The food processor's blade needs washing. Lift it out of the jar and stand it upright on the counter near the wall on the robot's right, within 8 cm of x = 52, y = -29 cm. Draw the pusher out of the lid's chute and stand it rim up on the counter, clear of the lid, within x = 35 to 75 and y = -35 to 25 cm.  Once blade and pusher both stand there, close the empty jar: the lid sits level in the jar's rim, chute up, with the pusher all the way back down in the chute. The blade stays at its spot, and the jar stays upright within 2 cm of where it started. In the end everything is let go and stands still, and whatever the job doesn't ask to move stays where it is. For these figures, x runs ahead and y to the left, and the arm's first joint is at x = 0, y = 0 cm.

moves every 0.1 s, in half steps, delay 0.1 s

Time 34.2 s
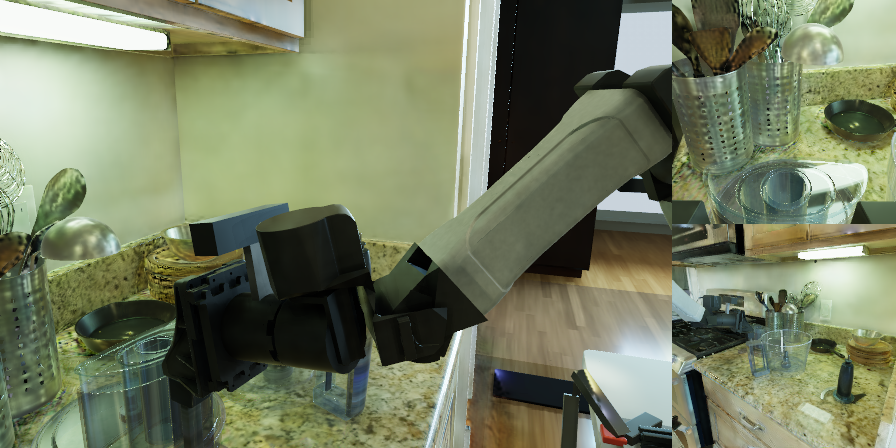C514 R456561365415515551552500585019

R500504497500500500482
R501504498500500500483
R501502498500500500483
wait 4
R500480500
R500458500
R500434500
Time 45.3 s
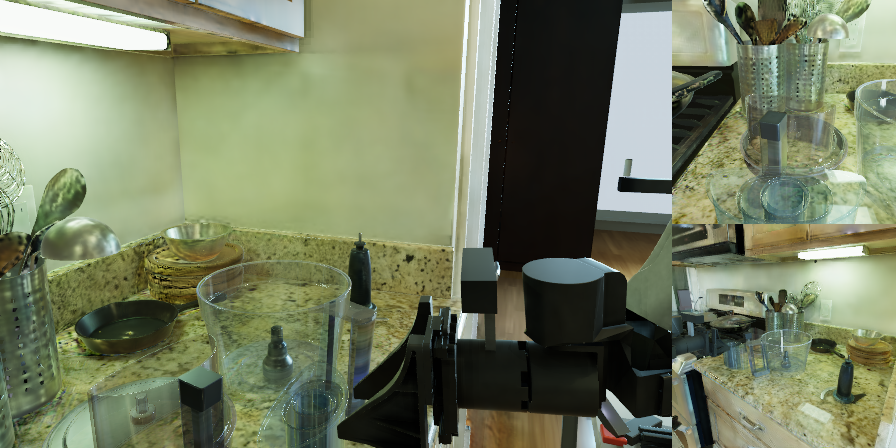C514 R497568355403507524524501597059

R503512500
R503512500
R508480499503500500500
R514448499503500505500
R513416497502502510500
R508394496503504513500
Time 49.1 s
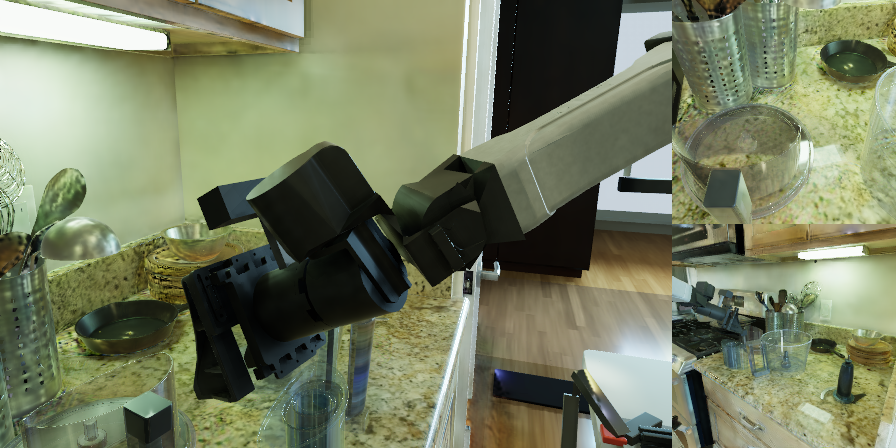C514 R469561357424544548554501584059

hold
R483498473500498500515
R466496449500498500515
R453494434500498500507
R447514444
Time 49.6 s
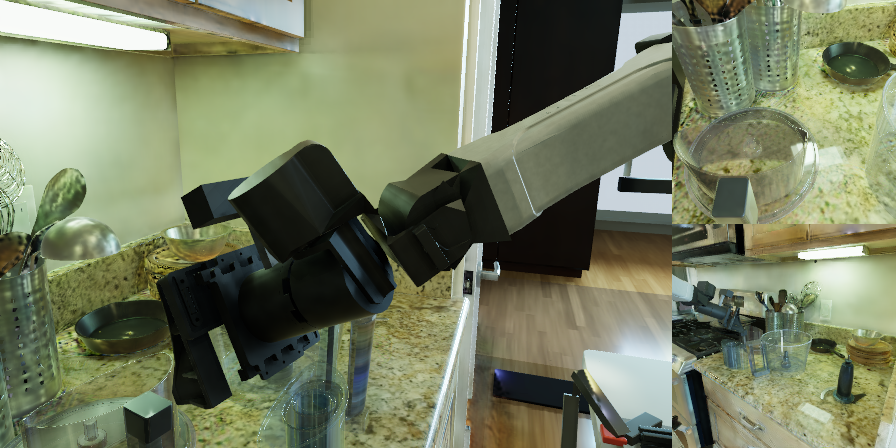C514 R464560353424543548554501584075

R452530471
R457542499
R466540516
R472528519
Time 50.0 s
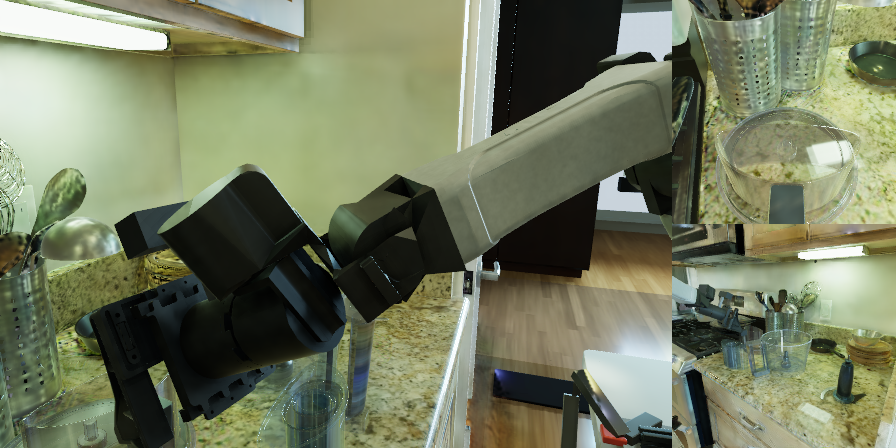C514 R457567349424544548553500585075

R475514515
R474504507499496504500
R474500500498494506500
R474500497498494506500
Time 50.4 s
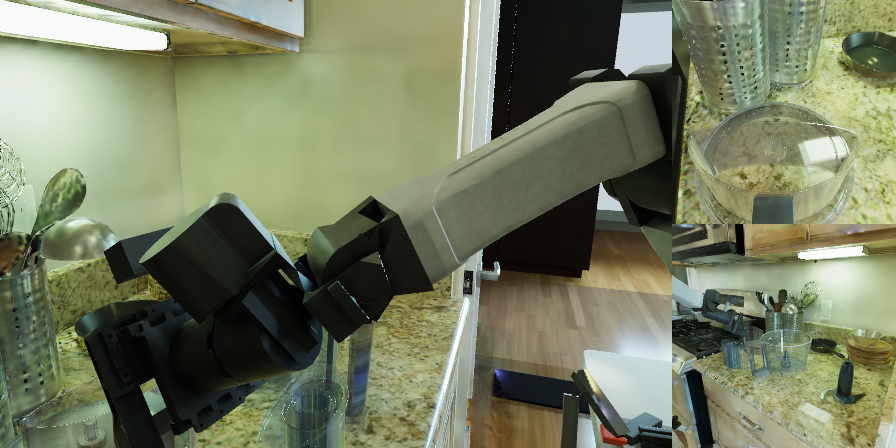C514 R455570352426545549555499584075

R474502497498494506500
R474502497498494506500
R476504498498494506500
R480500496499494504500
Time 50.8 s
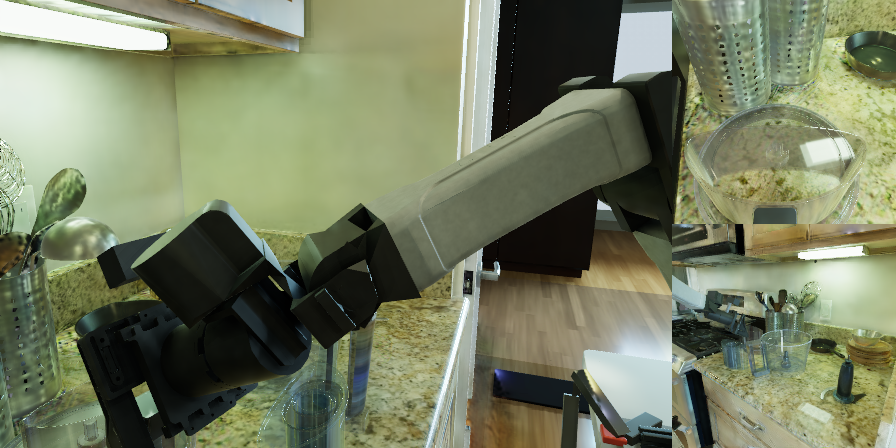C514 R453572353426545549555499584075

R484496495499494504500
R485492493501494506500
R486490491499494507500
R486490491498494506500
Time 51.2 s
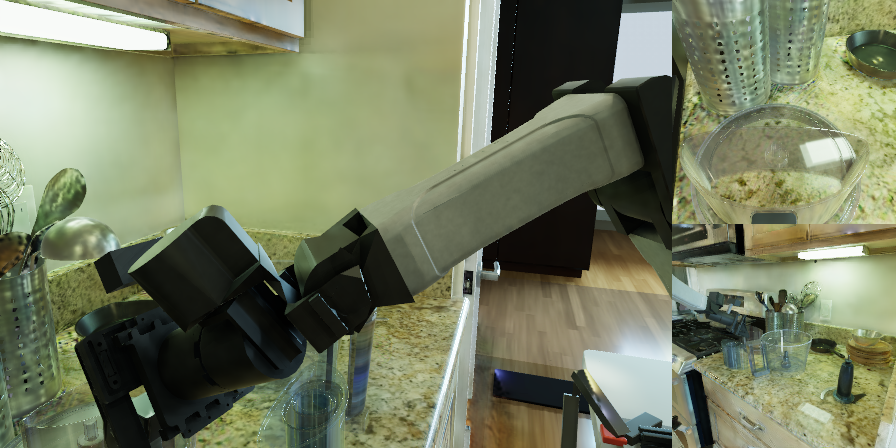C514 R452572354426545549555499584075

R489492491499494504500
R491494492499496504500
R494496495
R495498496
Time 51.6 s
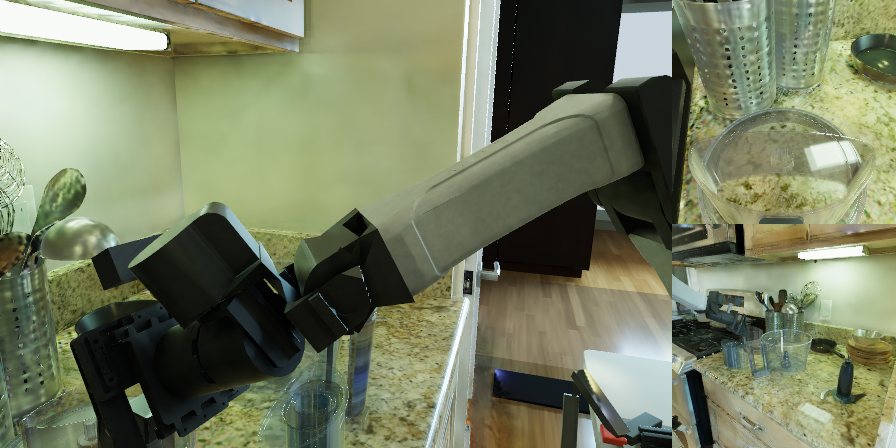C514 R451571353424544547553501585075

hold
hold
hold
hold
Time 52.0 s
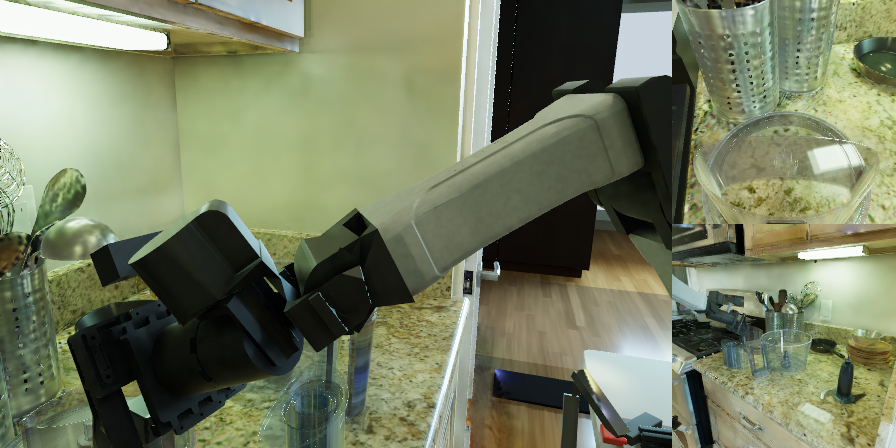C514 R450571353423543547553502585075

R503504500
R503504500
R502504501
hold
R502504501
R503504500
R503504500500500497460
R502502501501500498460
R502502501501500498460
R502502501501500498462
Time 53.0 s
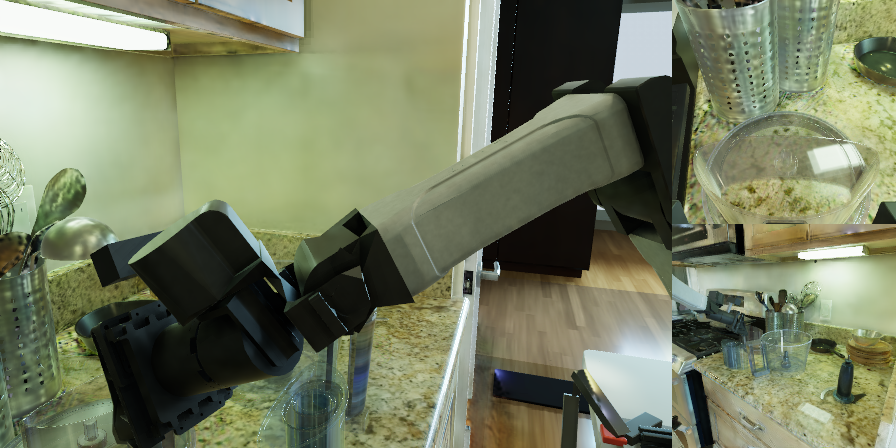C514 R450571353423543547553501585026

R503502500498500499475
R502502501498500499476
R503502500498500499477
R503502500500500500477
R505480504
R508460506
R510438510
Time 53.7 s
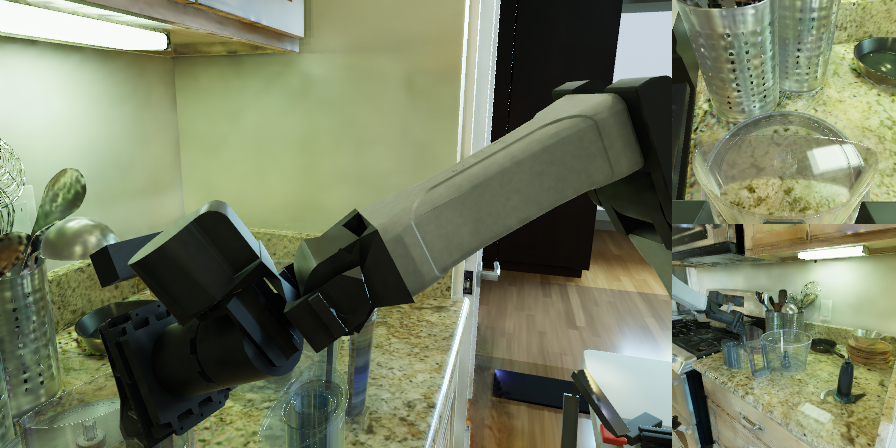C514 R450571353423543547553501585025

R513418513
R510422513
R508426512499502507490
R507430511500502510490
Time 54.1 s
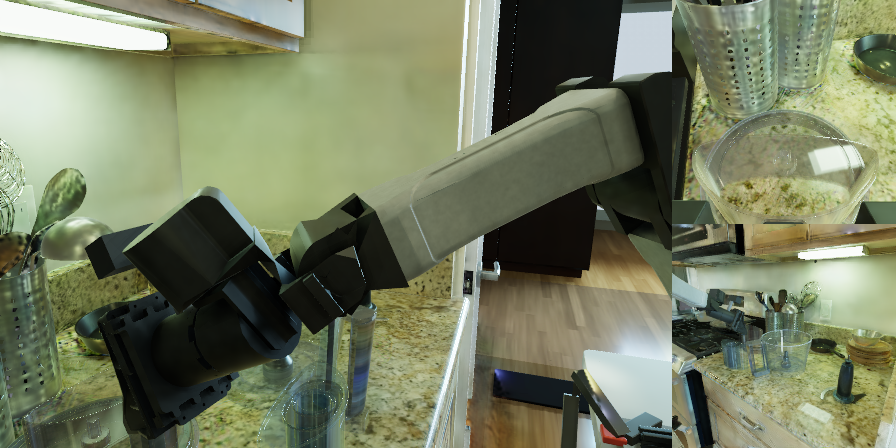C514 R451570353425547546552499585025

R505430509500502510490
R505430509500502510490
R505430509500502510490
R502434510500502513490
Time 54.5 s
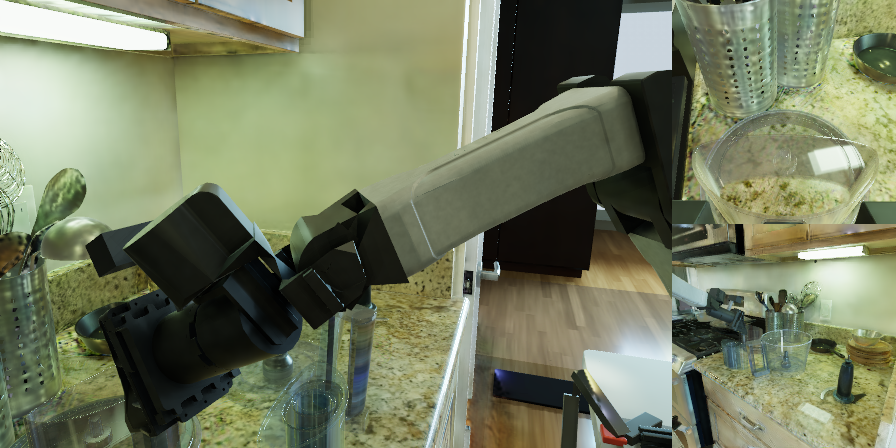C514 R452569353426548546552498585025

R495438506500502516490
R486444504500502518490
R482450500500502518490
R481460498499502517490
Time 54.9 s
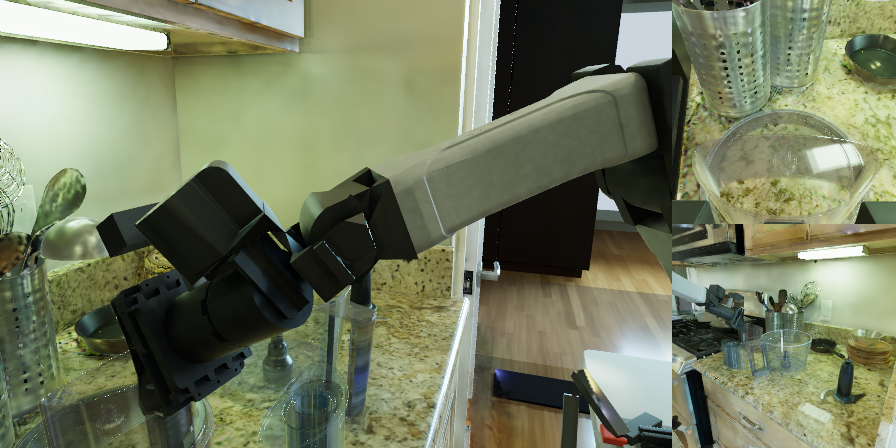C514 R454565354426549546552498585025

R481470498499502514490
R483476499500502513490
R487480500500502510490
R490486500501502508490
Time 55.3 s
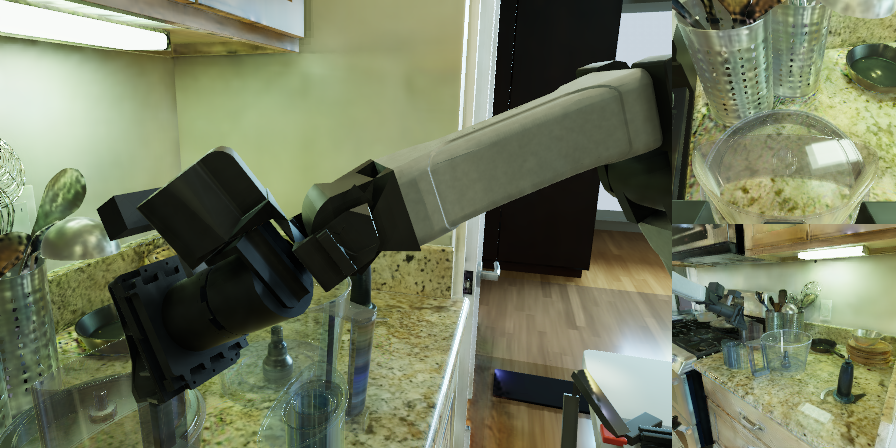C514 R452562354424545546552501585025

R494492501
hold
hold
R503504500
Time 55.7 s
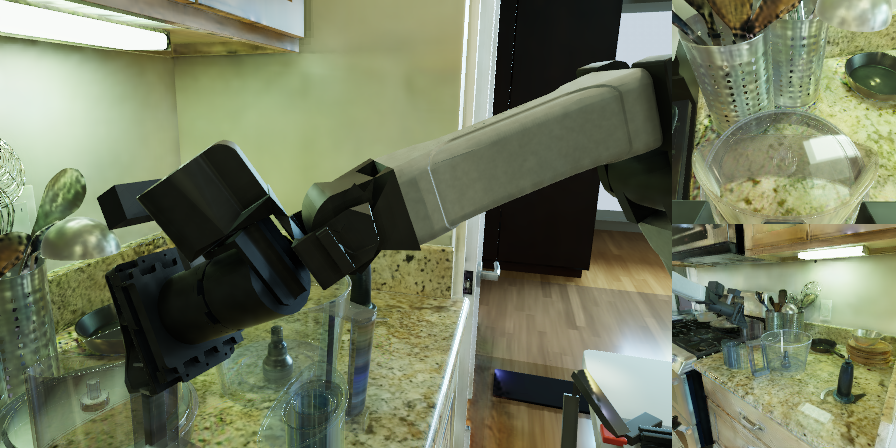C514 R452561355423543547553502585025

R503504500
R503504500
R503504500
R503504500
R503504500
R503504500
R503504500
R513456500
R523410500497500497490
R543370501
R557344503496498499490
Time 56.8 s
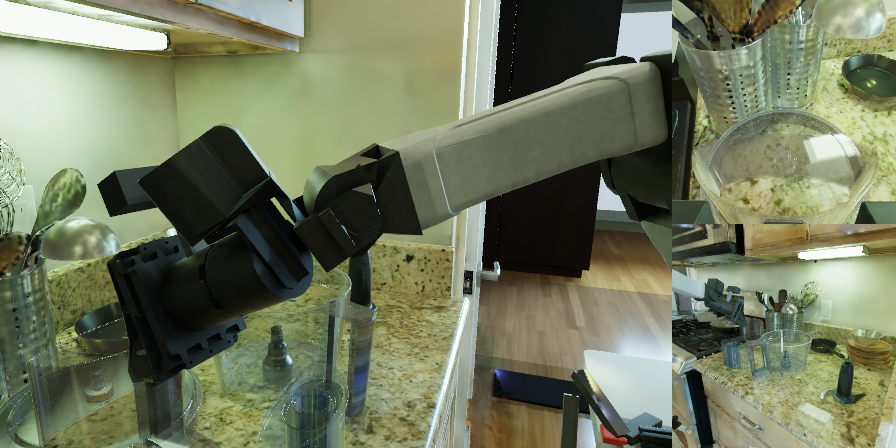C514 R453553355424544548553501585025

R578346502497496497490
R592370500498494493490
R602414521500490487490
R605454542504484483490
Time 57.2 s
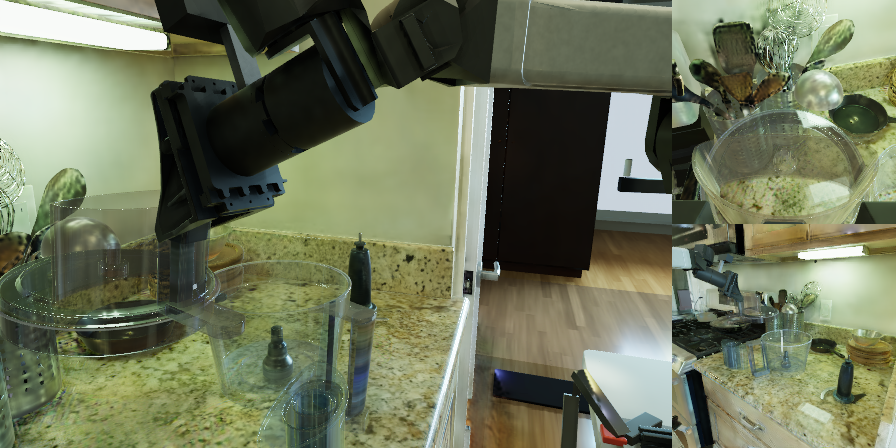C514 R464521357419536547552508585025

R588504556505482481490
R570540572506482479490
R547558572507482482490
R516556541503480487490
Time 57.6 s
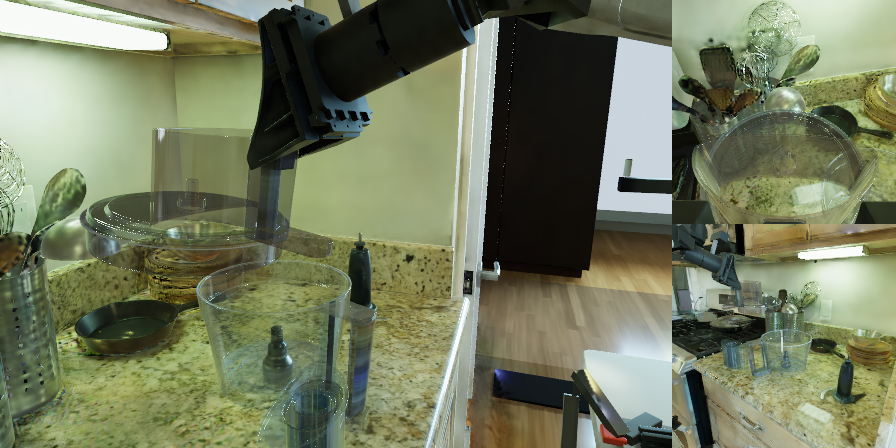C514 R481515370419537545550503586025

R506544531502476494490
R505526535500474503490
R512516546501472508490
R507506542501478508490
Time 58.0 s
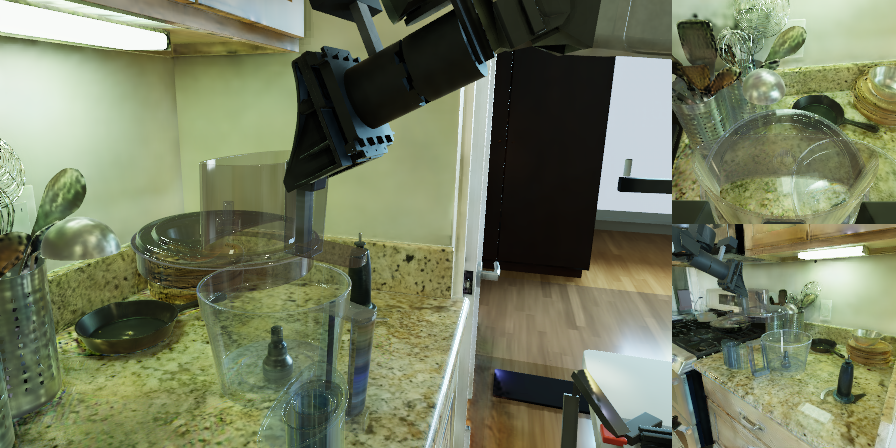C514 R486521379417539540544501590025

R503502547504478511490
R499506546504474511490
R502516548502470510490
R497520536502472507490
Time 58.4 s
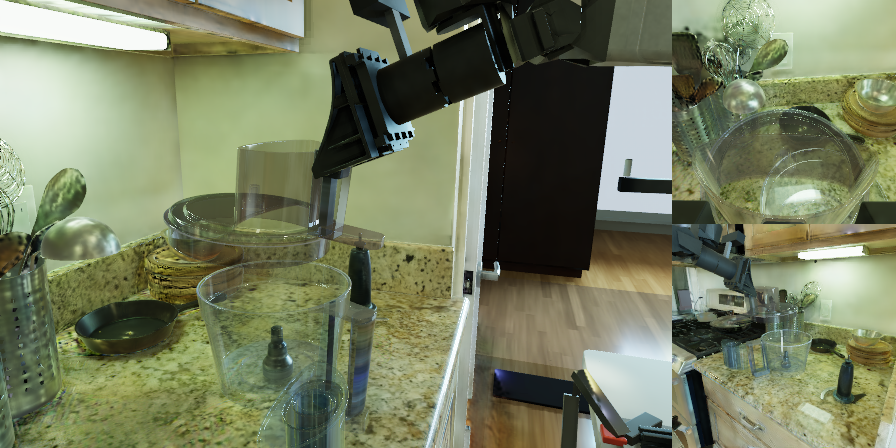C514 R492519390414534538541501591025

R497518542504474508490
R494516542504472511490
R494514539503468513490
R494510539503470513490
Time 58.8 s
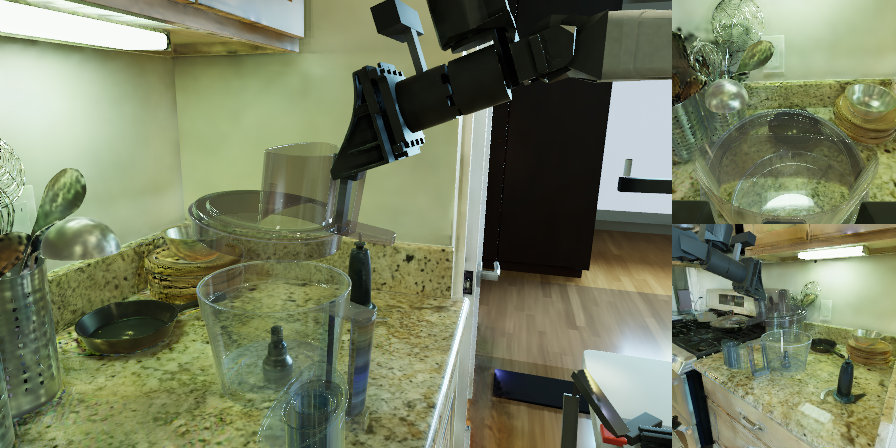C514 R496521401411531535537501593025

R487518523503474513490
R478526505503474513490
R472534493501476511490
R472532487501478508490
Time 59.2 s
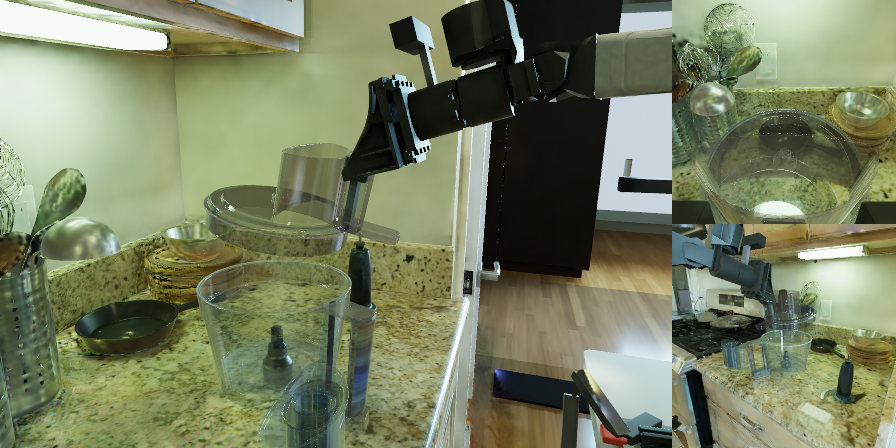C514 R498523407409527532534500594025

R475526490501480508490
R478518498502484510490
R480518502501486508490
R480520502501488508490
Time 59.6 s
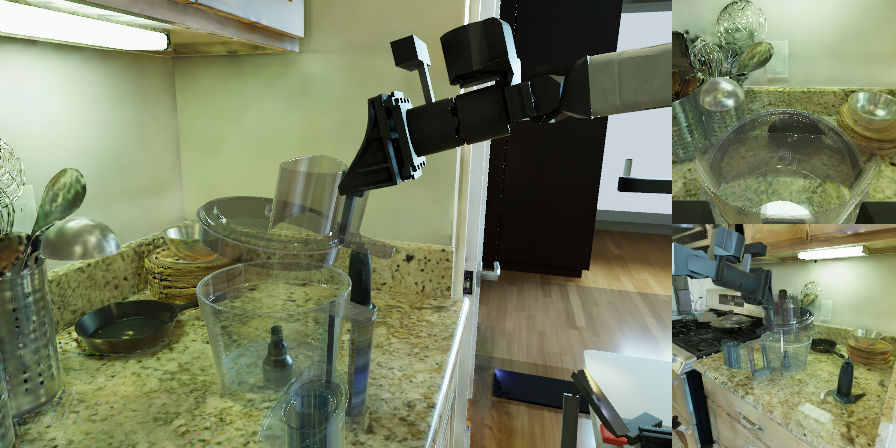C514 R497526407408525529531501595025

R482522500499486507490
R480520496501486506490
R482518493499488504490
R481516492497488503490
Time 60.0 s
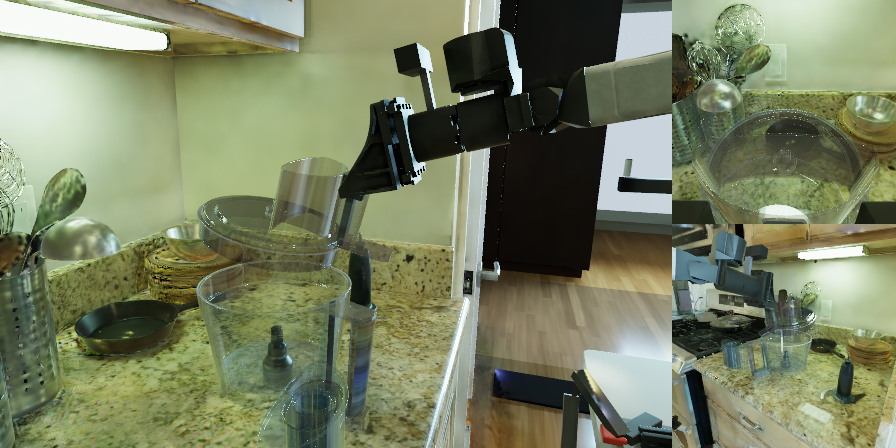C514 R497527408407522529530500595025

R481516492497488503490
R482518490499488502490
R482518490497488500490
R484518492497490500490
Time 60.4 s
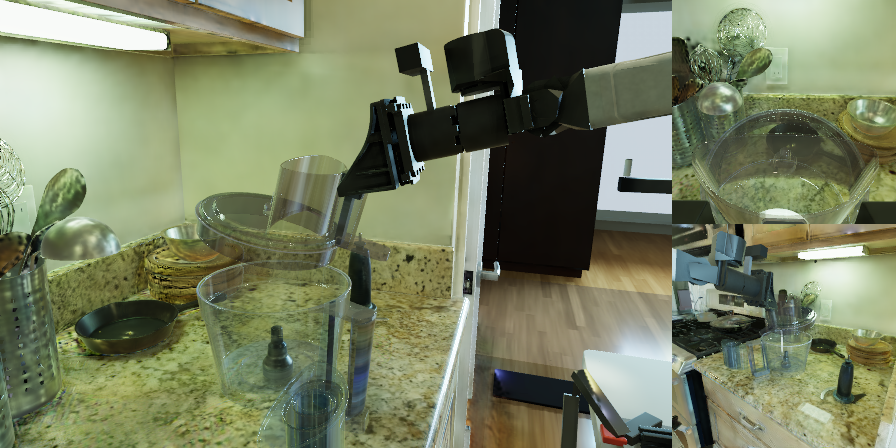C514 R496526408406521528528500596025

R487518494496492499490
R490520500497496497490
R494520501
R499516502
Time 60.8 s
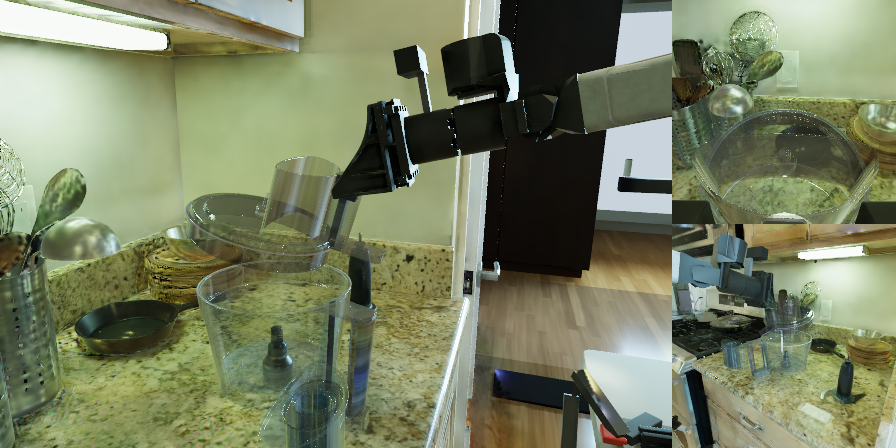C514 R494528407405520524525501597025

R502506501
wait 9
R502510501
R502522501503498500490
R502534501
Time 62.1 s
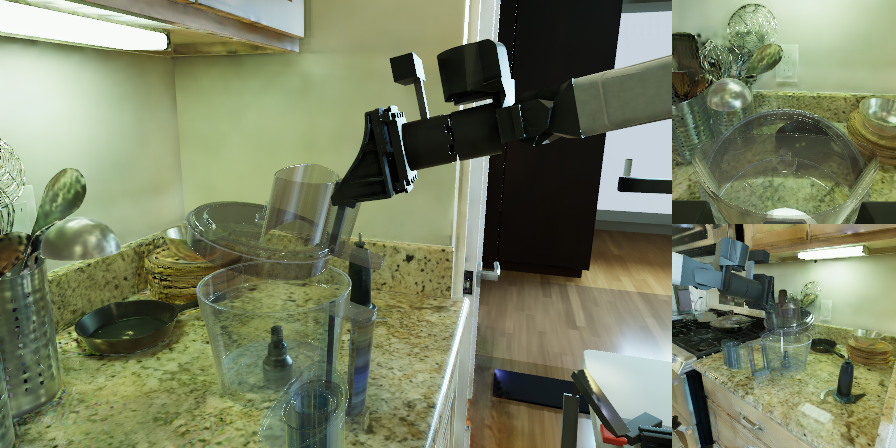C514 R494530407405521524525501597025

R502542501
R502540501504496501490
R499530502507496503490
R496516502507496503490
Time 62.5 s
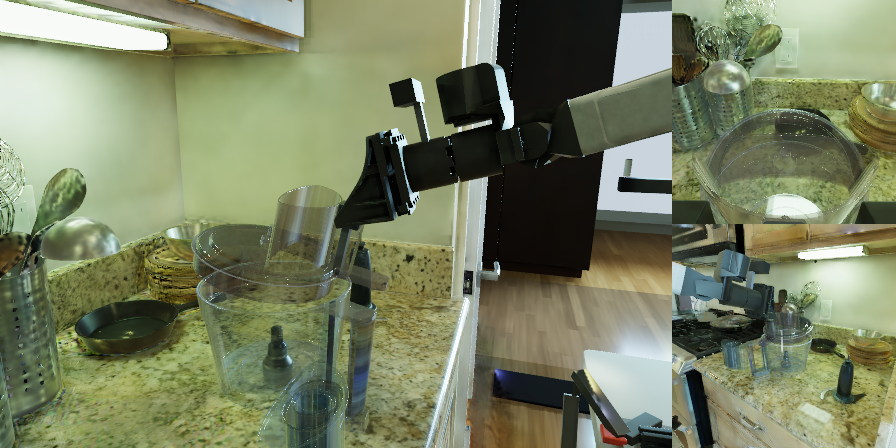C514 R496538407406524524525501597025

R500502500506496505490
R507494498506496505490
R511494496505496504490
R516494493
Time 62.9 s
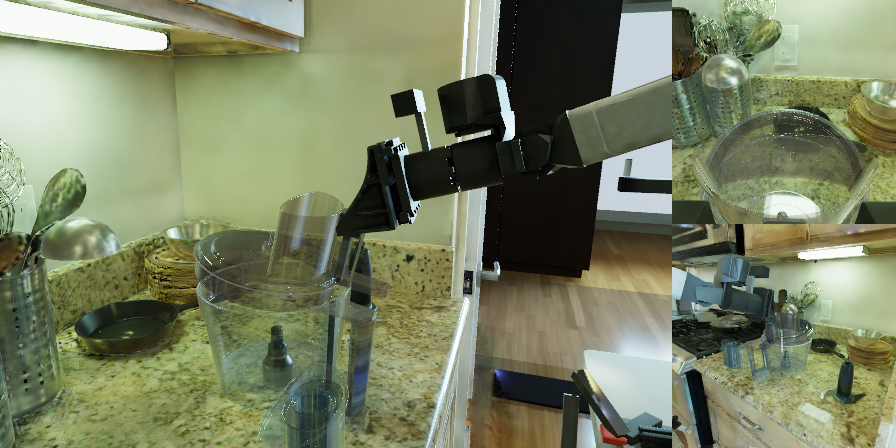C514 R496540407406524525526500597025

R516488490503496503490
R520486491
R524486489
R523490488
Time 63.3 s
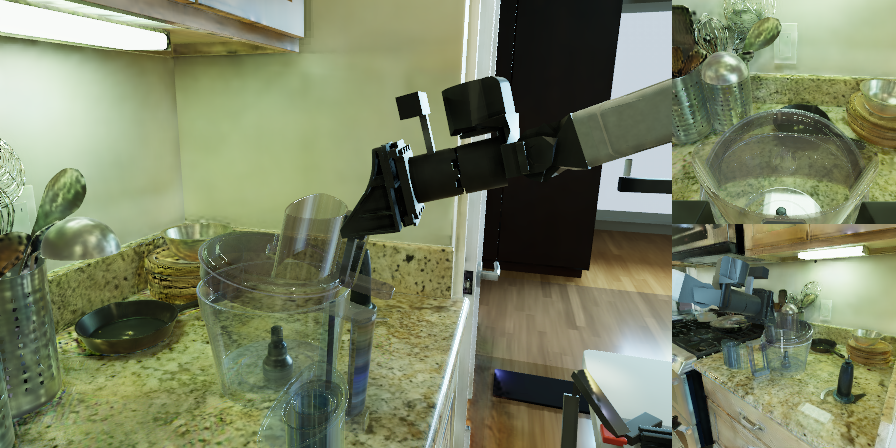C514 R498539407406523525525500597025

R517492488
R510494490
R508498491
R508498491
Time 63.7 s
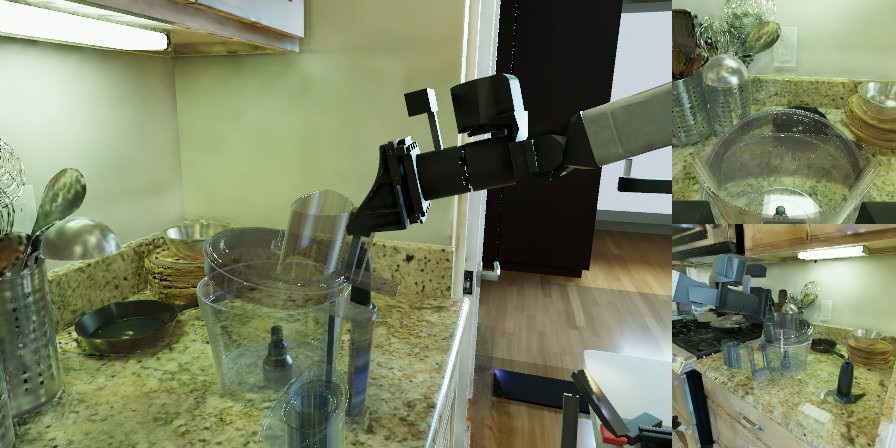C514 R499538407406523525525500597025

R508498491
R506498492
R505498494
R504500495
R503504497
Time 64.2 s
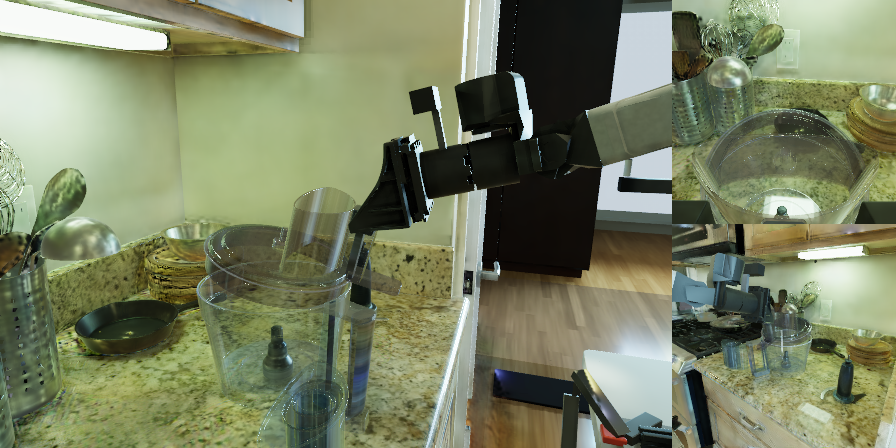C514 R500537406405522524524499597025

R501506498
R500506500
hold
hold
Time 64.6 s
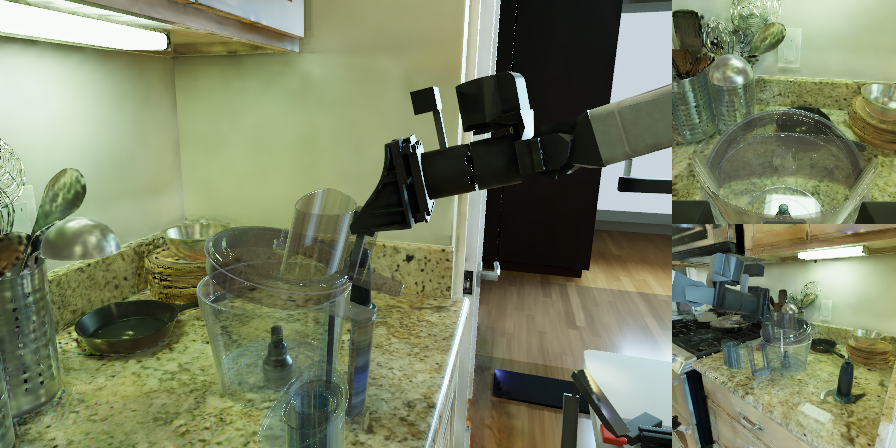C514 R500538406405522523524499597025

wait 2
R489502504496500486490
R479502506493500474490
R478502508495500475490
R477510509493502474490
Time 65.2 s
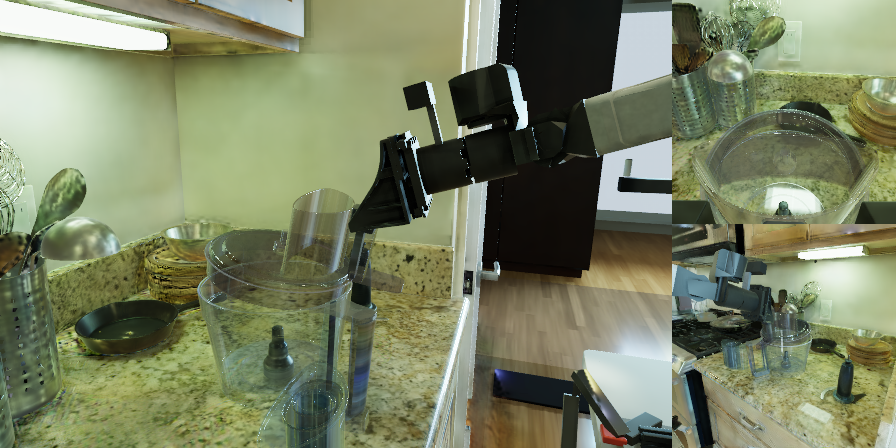C514 R498536407407528523523499597025

R481522505493502474490
R481524505491502472490
R482524506495502478490
R486522504495502483490
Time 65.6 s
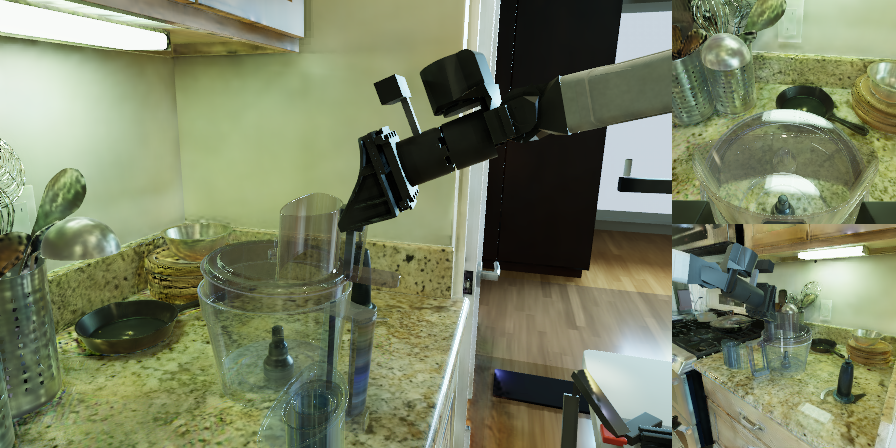C514 R496539407410539521523500597025

R488522506497502487490
R486518504498502490490
R488512506499502494490
R488508506
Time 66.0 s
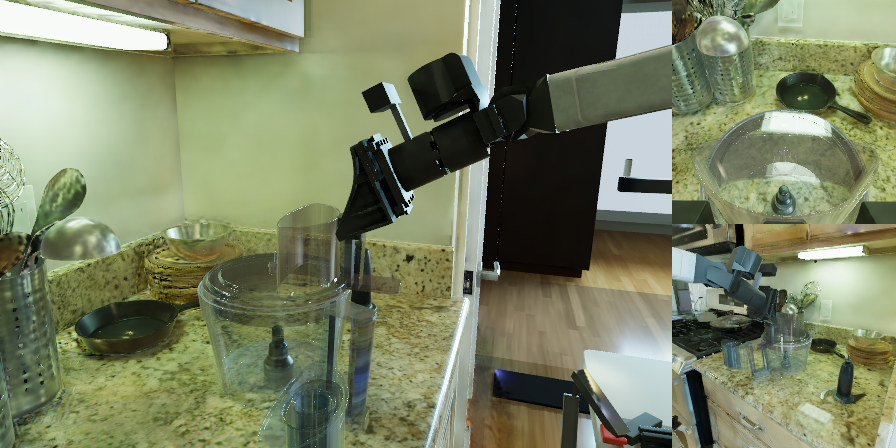C514 R496541407412542521523500597025

R489508504
R489508504
R489508504
R489508504
R490508502
R493504502
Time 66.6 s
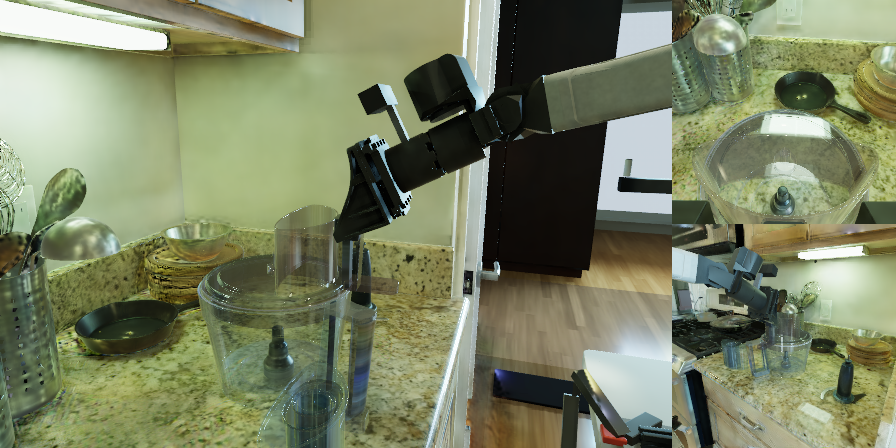C514 R495542408412543522524500597025

R499504502
R502504501
hold
hold
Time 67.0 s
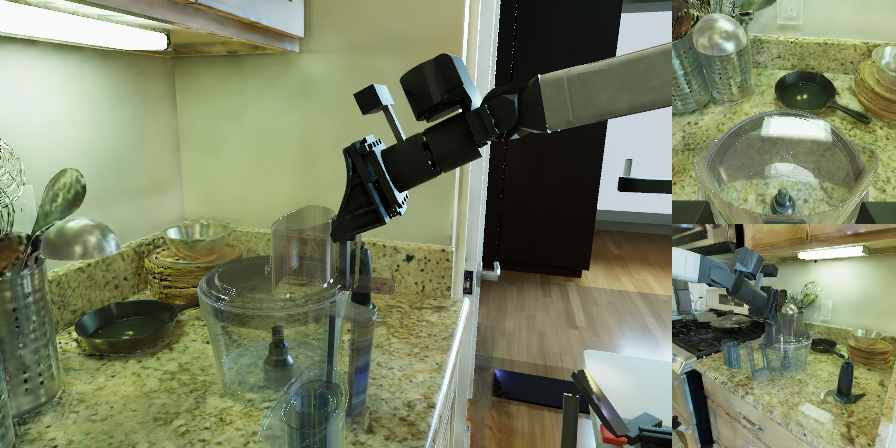C514 R494542408412543522524500597025

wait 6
R502502501500500497536
R500502500500500497536
R500504500500500497533
R505518497497500495512
R511532493494500492500
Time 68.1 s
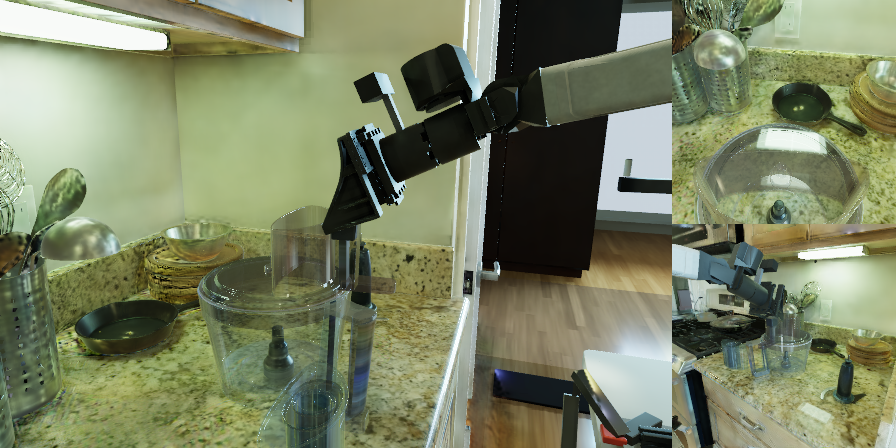C514 R493538409411540523524498597061

R511532493494500492500
R509532492494500492500
R509530492494500492500
R508522494495500493500
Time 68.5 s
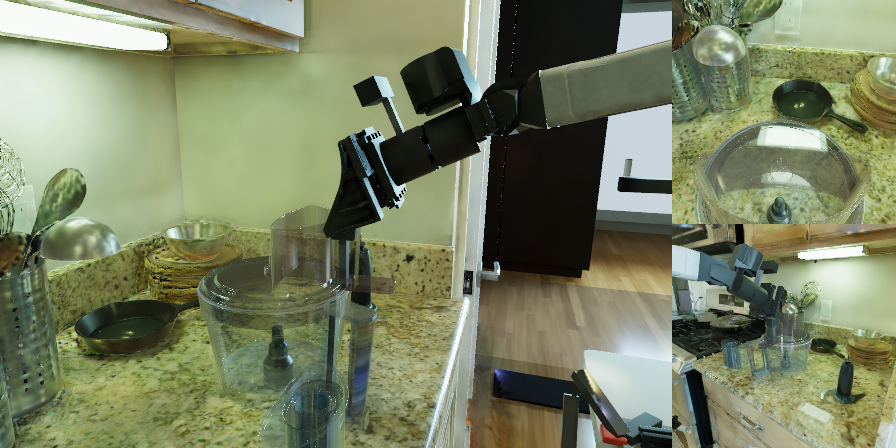C514 R493540408412542522524499597060

R505514497497500495500
R504510498
R503506497
R501506498
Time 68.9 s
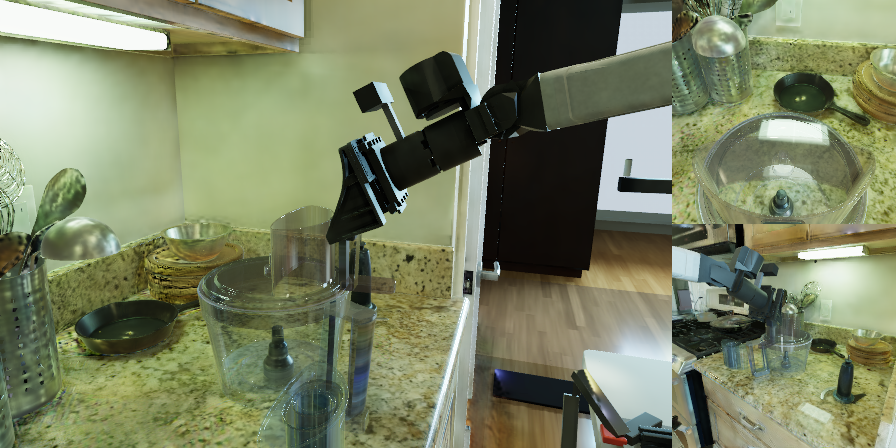C514 R494541408413543522524499597060

hold
hold
hold
R529496493
R557490484
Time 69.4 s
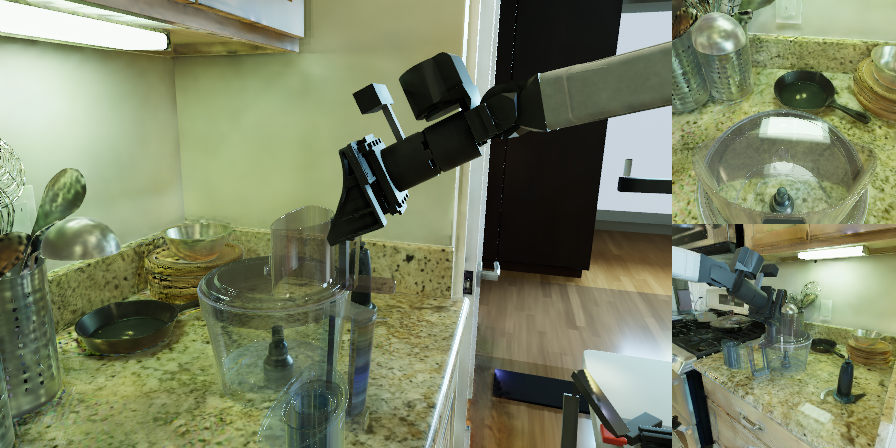C514 R495543408413544522524500597060

R579480476
R578462458505498507500
R565456439507498511500
R548468431505496509500
